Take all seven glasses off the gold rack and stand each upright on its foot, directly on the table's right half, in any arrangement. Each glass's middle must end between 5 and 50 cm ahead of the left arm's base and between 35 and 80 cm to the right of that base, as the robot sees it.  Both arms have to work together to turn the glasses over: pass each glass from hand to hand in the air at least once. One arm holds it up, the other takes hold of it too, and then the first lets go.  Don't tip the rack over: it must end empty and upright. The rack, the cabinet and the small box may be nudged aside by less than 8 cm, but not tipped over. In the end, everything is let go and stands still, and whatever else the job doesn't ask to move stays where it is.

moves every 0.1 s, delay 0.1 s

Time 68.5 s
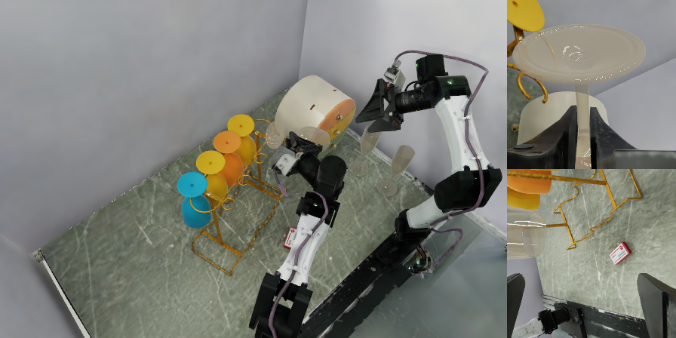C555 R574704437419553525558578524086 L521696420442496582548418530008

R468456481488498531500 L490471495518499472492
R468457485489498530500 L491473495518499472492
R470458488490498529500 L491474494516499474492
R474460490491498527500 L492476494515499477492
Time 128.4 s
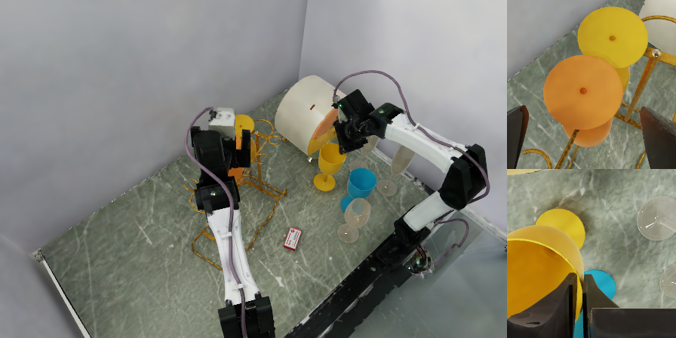C555 R568744445481586547594501535004 L478704411508533594599504490086

L500495500
L500496500
L500496499
L500497499
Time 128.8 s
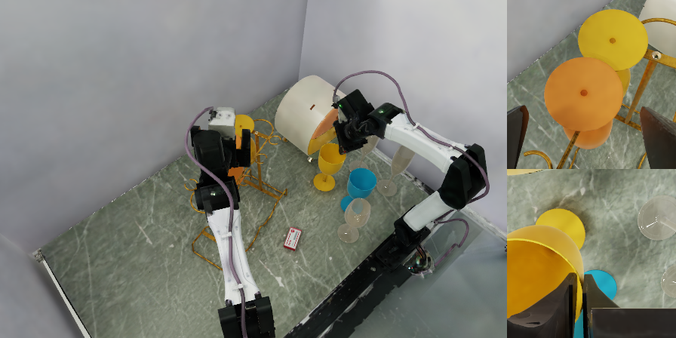C555 R568744445482587547594501534004 L478704411508533594599504490086

L500497499
L500497499
R500504500 L500504505
R500509500 L500510510
R500509500501500499497 L500511511
R501513499 L500518513
R501513498 L501523515
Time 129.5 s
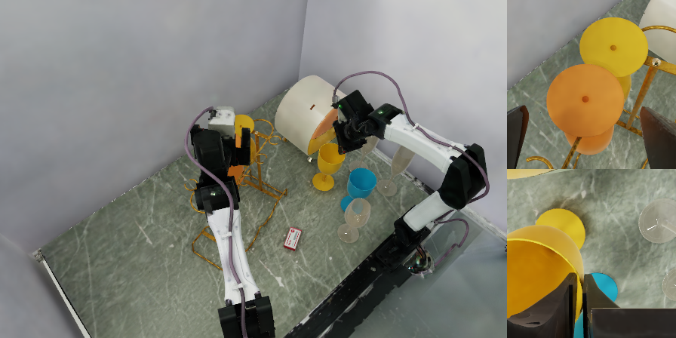C555 R568745445481586547594502534004 L478702413508530595599505490086

R501513498 L501525515497499499500
R501512498 L502524515497499499500
R501511498 L503521513497500499500
R501511498 L503518512
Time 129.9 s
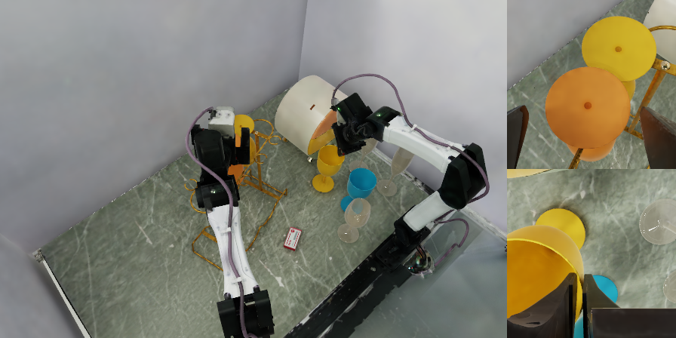C555 R568747445482586548594501535004 L478706416507530595599505491086

R502510498 L503518511
R502508498 L503519511
R502506498 L503516509
R502505498 L503514507
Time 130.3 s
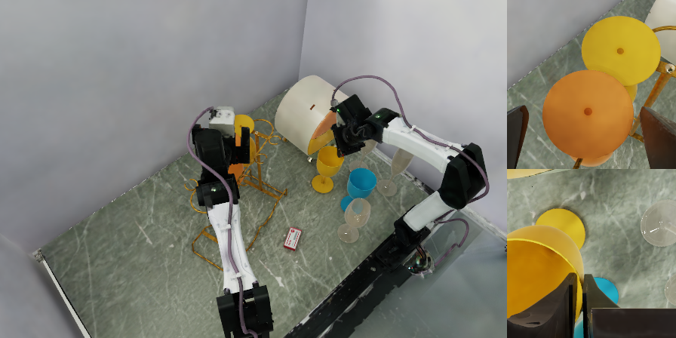C555 R568748446481586548594501535004 L478708417507530595599504491086

R503506497 L503514506
R503506497 L503514505
R503505497 L503514505
R501502498 L503514505
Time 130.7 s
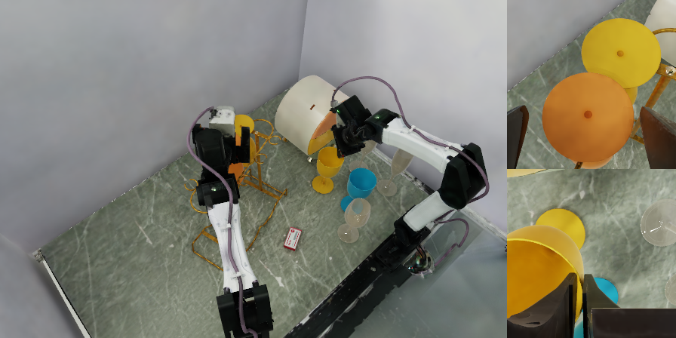C555 R568749445482586547594501534004 L478708418507530595599505491086

L503514504497500500495
L501511503498500500495
L500505501
hold
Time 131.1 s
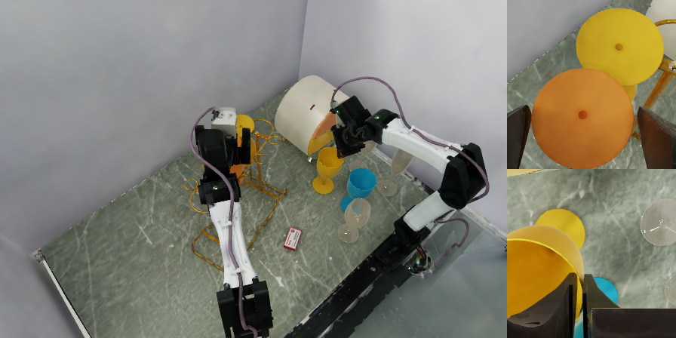C555 R568749445482586548594500535004 L479712419508533594599504490082

L499496500
L499497499
L499497499500500500478
L499497499500500500478
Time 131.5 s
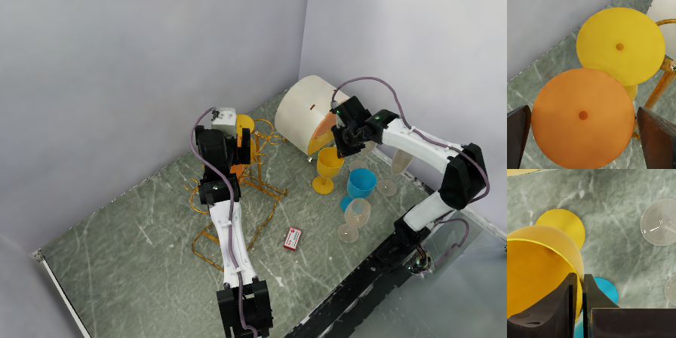C555 R568749445482586548594500534004 L479712419508533594599504491079

L500497499500500500483
L500498499500500500485
L499498499500500500485
L499498499500500500485
L500498499
L500498499
L500498499
L500498499
L500498499
L500498499
L500498499
L499498499
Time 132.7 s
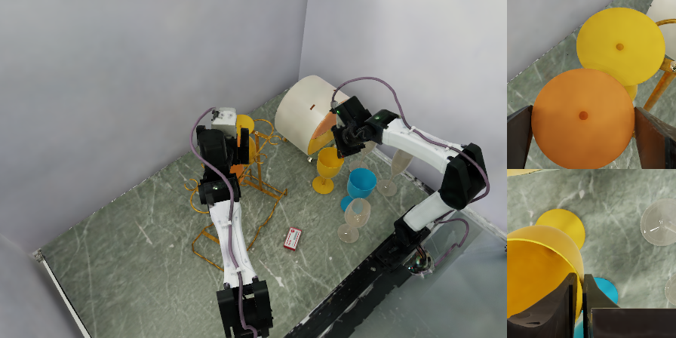C555 R568749445482586548594500534004 L479712419508533594599504491075

L500498500
L500498500
hold
L499498500
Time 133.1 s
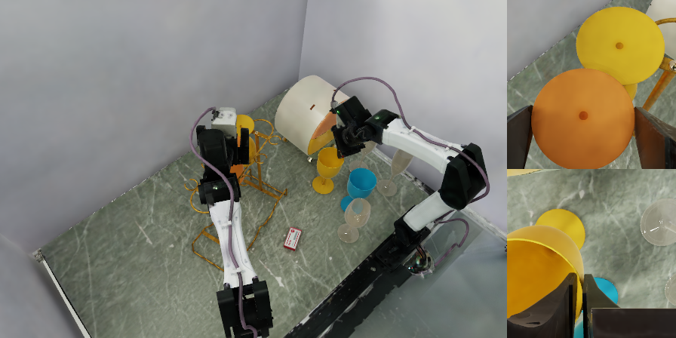C555 R568749445482586548594500534004 L479712419508533594599504490075

hold
R501501500500499500540 L498494500
R501501500500499500540 L497490500
R500500500500499500537 L496486500
R498494503501500501506 L495488501
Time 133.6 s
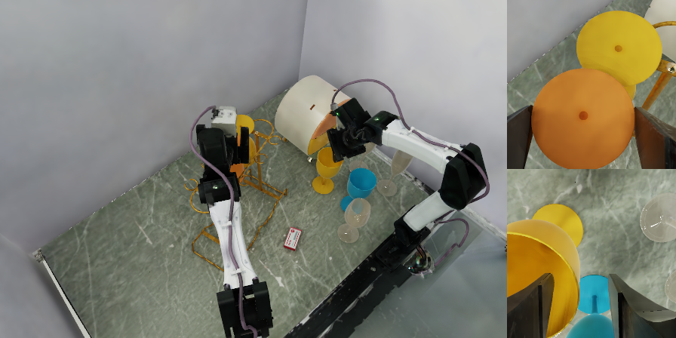C555 R569751444483587546594500534042 L479709419508532594599504491075

R498485501 L492497503
R500478497 L489505504
R501466493 L487510506
R502456491503500503500 L487510506
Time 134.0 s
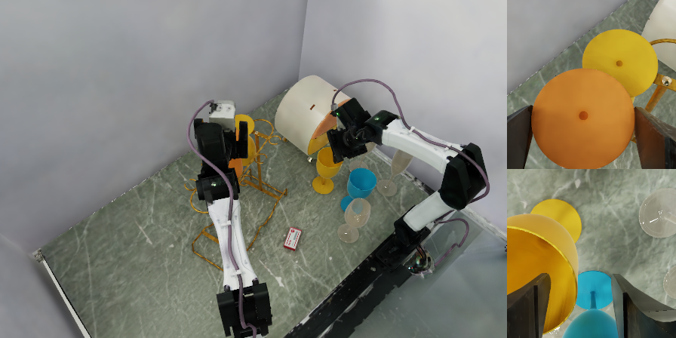C555 R569751443484588545594499535046 L477705419507531595600504491075

R502447488503500504500 L488507507
R503444487502500505500 L489505507
R503458490501500503500 L491504505
R496465493497500507500 L486503508
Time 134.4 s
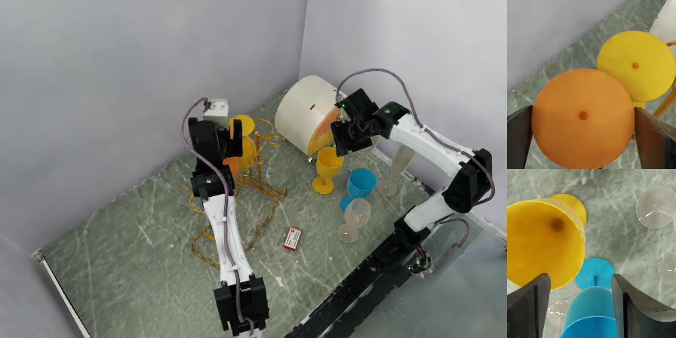C555 R569737441481586547594501535046 L474706421507532595600504492075

R490469494493500512500 L481502511
R483470498491499516500 L472494518502498498490
R479473502491499518500 L465492520504494495490
R479481502491498516500 L466491519505493493490
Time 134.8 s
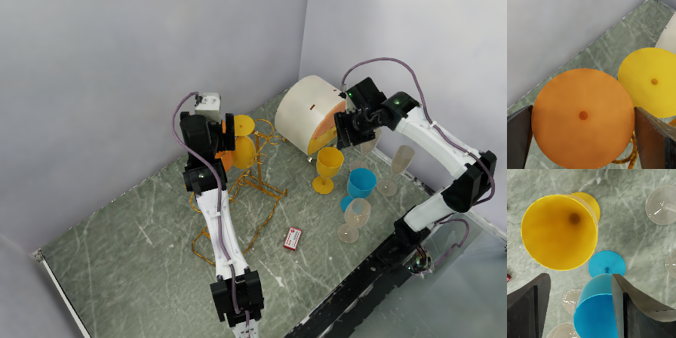C555 R568729440474585545593510535046 L468703425505529595600504493075

R476483502490498518500 L468488520507490489490
R473479504490497521500 L468485521509488485490
R470475506490498523500 L474485521510487481490
R468472507490497524500 L478488519511487477490
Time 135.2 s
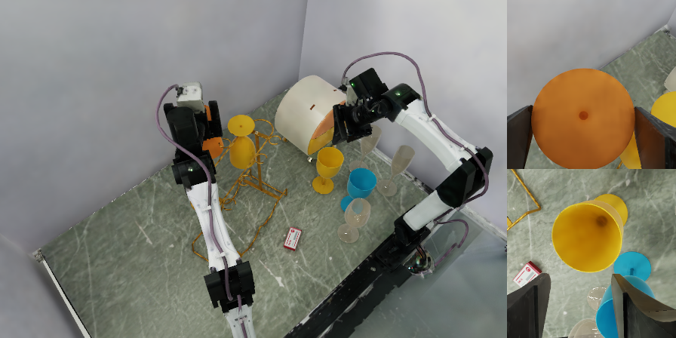C555 R563726442462585537591526533046 L460697432499521598600496502075

R466471507490497525500 L483493517511487475490
R466470507491497525500 L487491516513488475490
R466468508491497526500 L490488516515488475490
R464465509492497527500 L493490517516489474490
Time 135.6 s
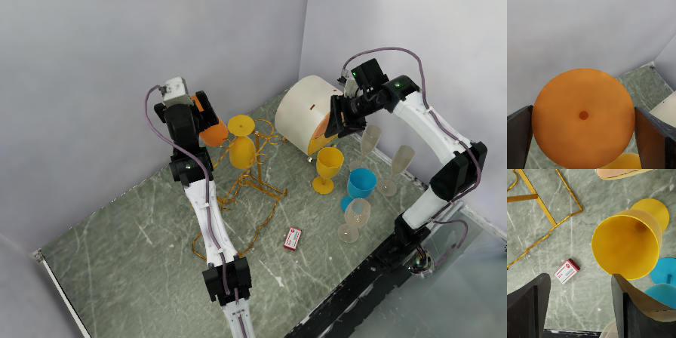C555 R556723443448580528584545529046 L458693437492513599596474511075

R464462510492497528500 L496493516516489474490
R464461510493497528500 L498490514516490474490
R465460510493496527500 L504484511517491475490
R466459510493496527500 L510478507518493475490
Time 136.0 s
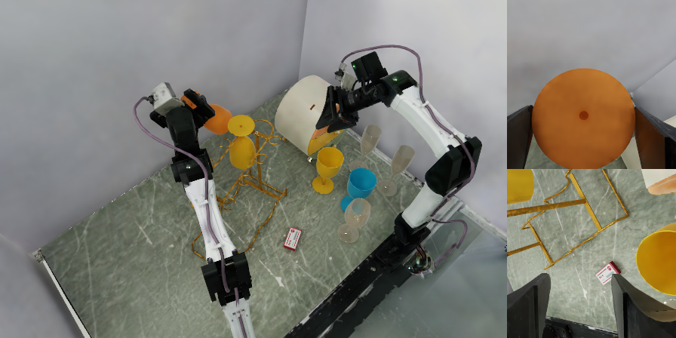C555 R548718446433571521574563523046 L457694442483507598585451518075

R466458511493496528500 L512478504517494474490
R467458511492496528500 L513478499515495473490
R467457511493496528500 L515470493515496473490
R468456511493496528500 L517464489515497473490
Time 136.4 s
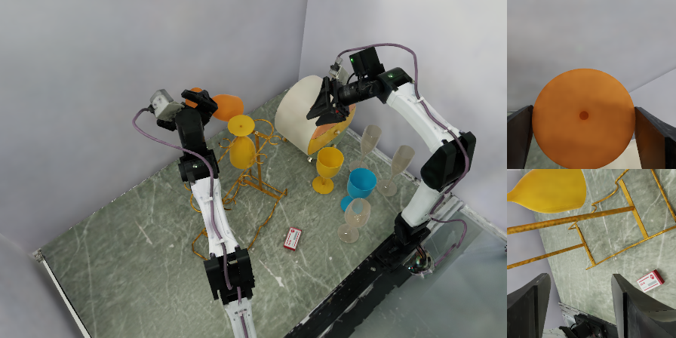C555 R540712448420558514560579517046 L460695446478504597569430519075

R469455510493496528500 L520462484515499472490
R470456509493496528500 L522461481514500471490
R470460509493495527500 L523465479512501471490
R470465508492494526500 L523467479511502471490
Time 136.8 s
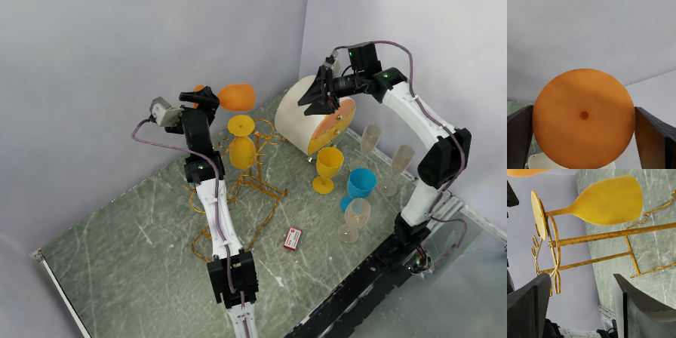C555 R532703451409540512541591510046 L466690445476503597548413514075

R472469508492494525500 L524473478509504472490
R475471505493494523500 L523479479507505474490
R480472501495494519500 L521483482506505478490
R484473500497495517500 L519486484505505482490
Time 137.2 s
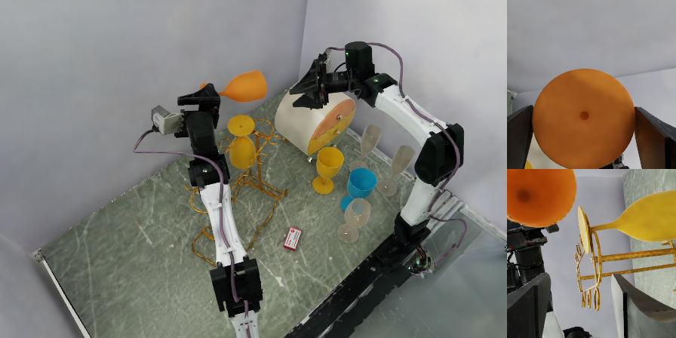C555 R524698455403523508523597500046 L471682440478502597525403508075

R487476500499495515500 L518488486504505486490
R489482499499495513500 L517490488503505489490
R489486500499495511500 L516488488503505491490
R490488499499495509500 L516488488503505492490
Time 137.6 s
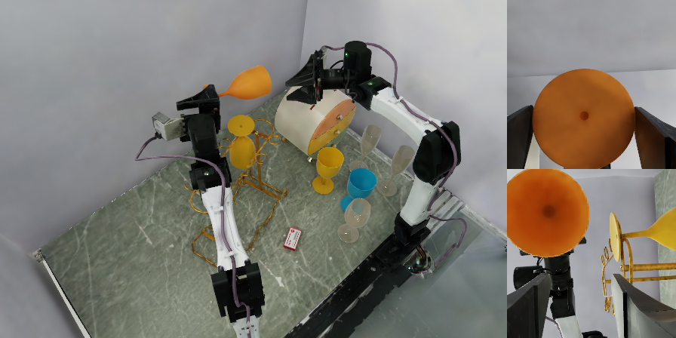C555 R520693456401511507511599497046 L474681438480503598512401505075

R491489499499495509500 L516489488502504493490
R492489498499496508500 L515490489502504494490
R494492497500496507500 L513490490502503496490
R496495497501496505500 L512492491502503497490
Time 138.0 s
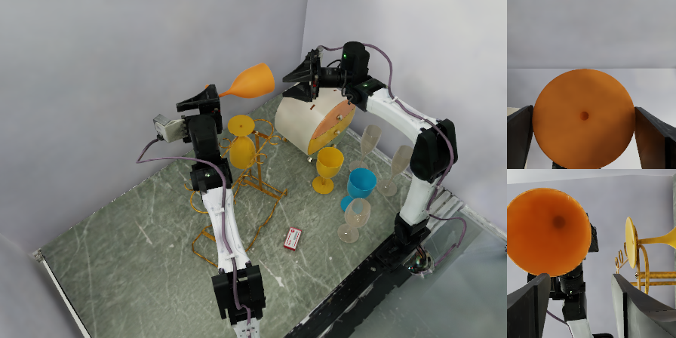C555 R517690457400504506504600494046 L475679437482503598506400504075

R498497497502497503500 L510493492501503498490
R498499497502497502500 L510492492501503499490
R498500497502497502500 L510491492502503500490
R498500497502497501500 L509491493
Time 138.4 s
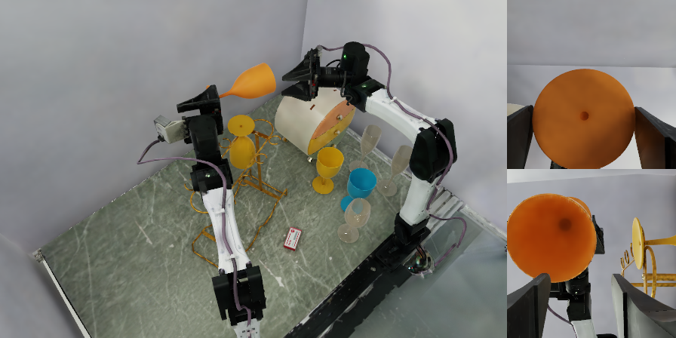C555 R517689457400502506502600494046 L476679436483504598504400505075

R499501497502497501500 L507493495
R499501498 L503494498
hold
L498501502
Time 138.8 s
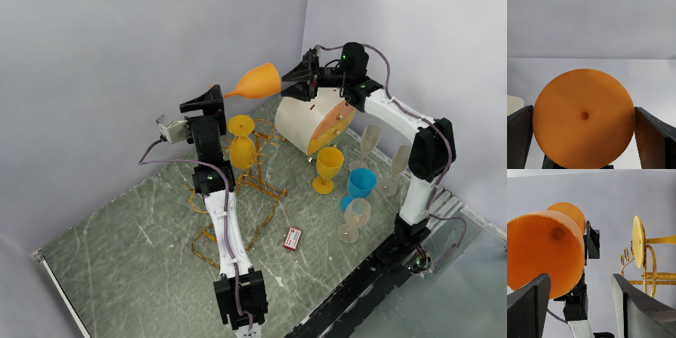C555 R516689456400501503501600495046 L479677434485502599504400503075

L498501502
L498501502
L498502502
L498503502
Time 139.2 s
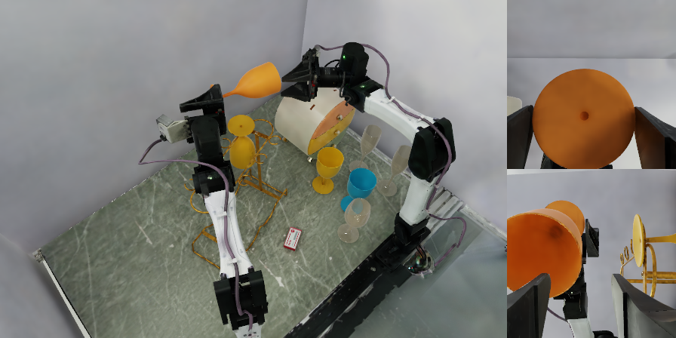C555 R516689456400501502501600495046 L479676434485501599505400502075

L498504502
L498504502
L498504502
L498504502
R491500497 L498504502
R484499495500499500500 L498504502
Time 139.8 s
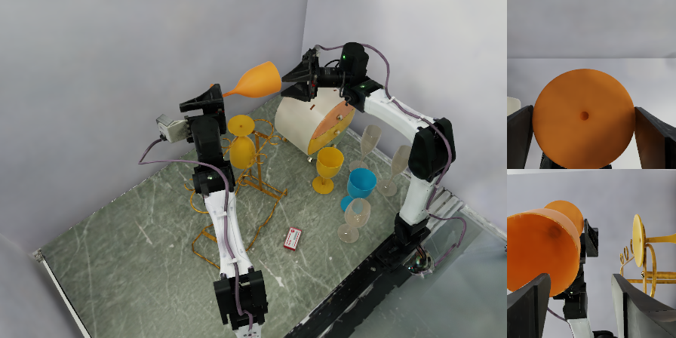C555 R516689456400501502501600495046 L479676434485501599505400502075

R484499495 L498504502
R484497498 L499504502
R487492502 L499504502
R488488502502503502500 L499503502
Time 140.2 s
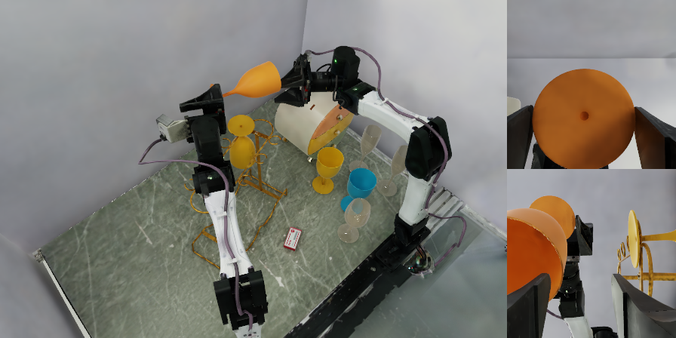C555 R511692453400502498502600494046 L479676434485501599505400502075

R489488502502503502500 L499503502
R490491502501503501500 L499504502
R491491503501503501500 L500503501
R491491504501503501500
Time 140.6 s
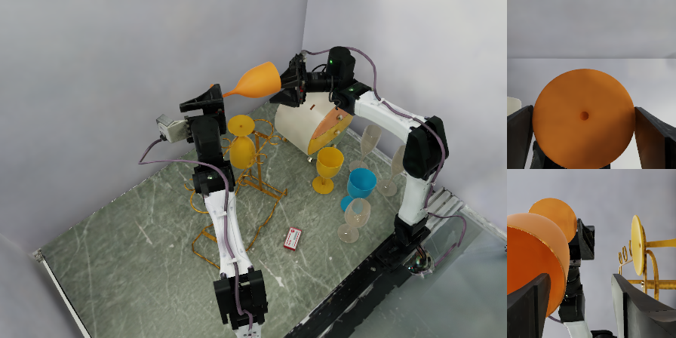C555 R508692452400502498502600494046 L479676434485501599505400502075

R491490503501503501500
R494491503501503501482
R496492504501503501482
R499492505501503501487
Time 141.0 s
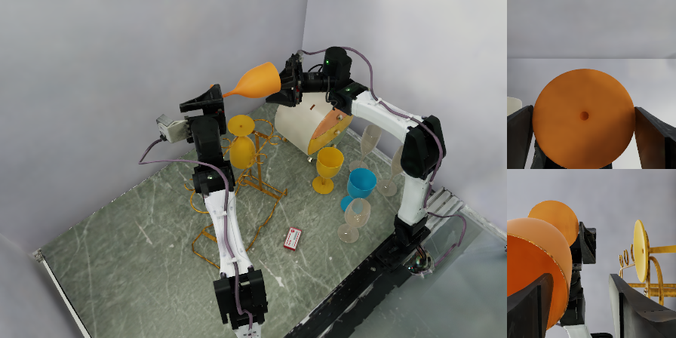C555 R505691451400501497502600495035 L479676434485501599505400502075

R499492506501504501500
R499492505501503501500
R500492505501503501500
R500493504500503500488
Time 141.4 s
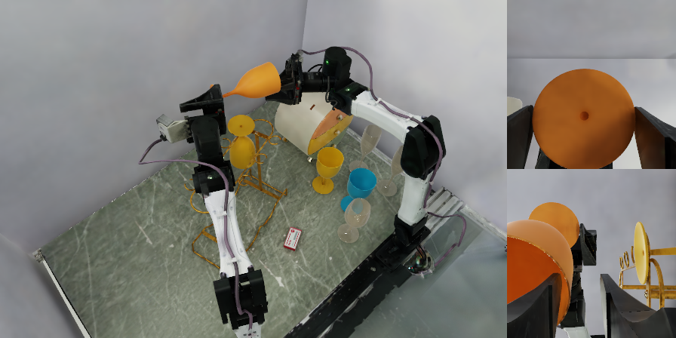C555 R505691451400501499501600495028 L479677435485501599505400502075

R500495503500502500488
R500498502500501500491
hold
hold
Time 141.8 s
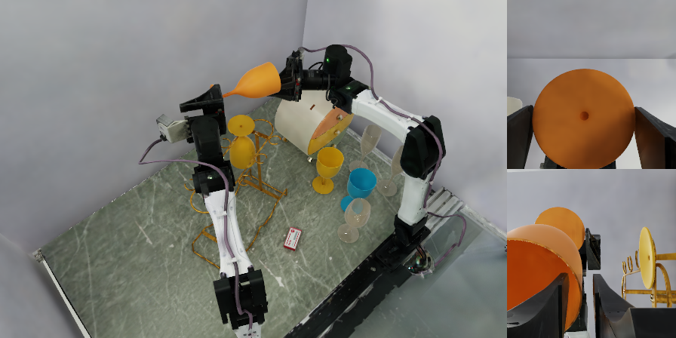C555 R505689452400501501501600496017 L479677435485501599505400502075

hold
R501501500500500500483
R501501500500500500483
R501501500500500500491
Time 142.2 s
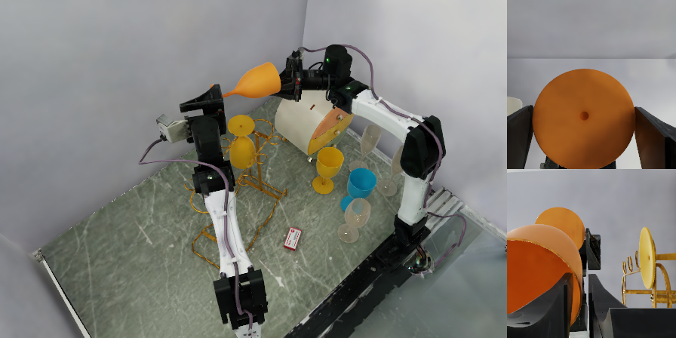C555 R505689452400501501501600496007 L479677435485501599505400502075

R500501499
R500500499
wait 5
L500500500500500499514
L500500500500500499512
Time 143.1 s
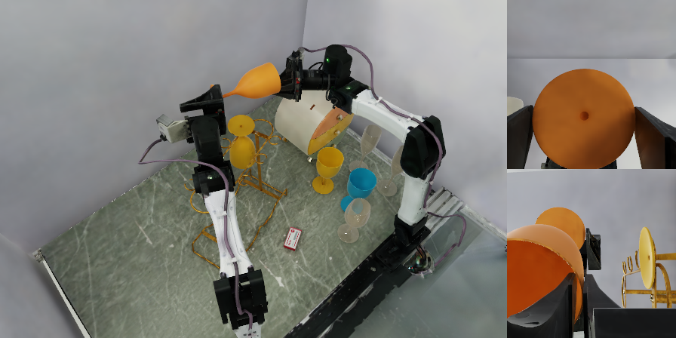C555 R505689452400501501501600495004 L479677435485502599505400502075

L500500500500500499511
hold
hold
hold
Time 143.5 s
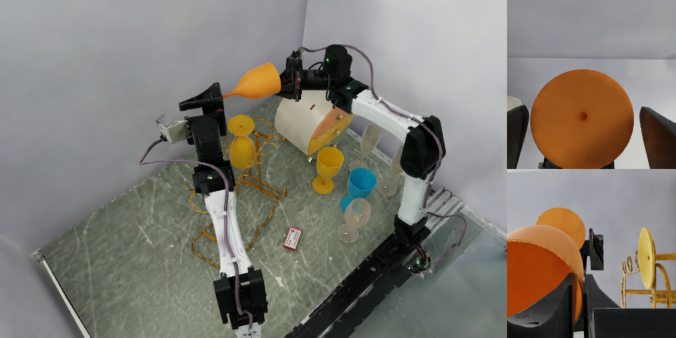C555 R505689452400501501501600496004 L479677435485502599504400502086

hold
L492500491
L484500482
R507498490501496499497 L484502478498502506500
R514495480503493498497 L485495473498503513500
R523492469505489497497 L492492478498504517500
R530489457507486496497 L502492484498505520500
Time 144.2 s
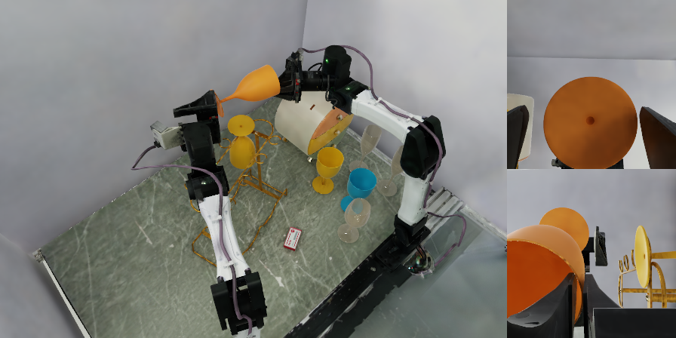C555 R505691451400503499503600496004 L474681431486505599507400506086

R536485451509483496497 L511495490497507520500
R539488449511483495497 L513498492496507521500
R538496449511483494497 L514498493496507521500
R536503451510483492497 L514496494497507521500
